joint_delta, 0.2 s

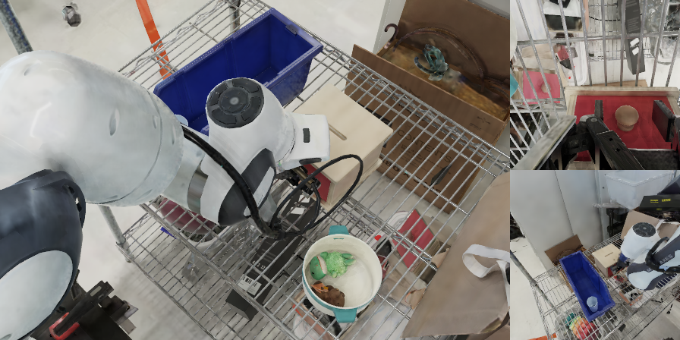R joints 9 46 -4 -106 -7 174 14, 715 75 61, 37 -1 -93, 1 100 -1, 49. Camera 315 -229 903, 37 37 -86, 71 -71 0

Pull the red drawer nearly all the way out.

R498516501518501502500501
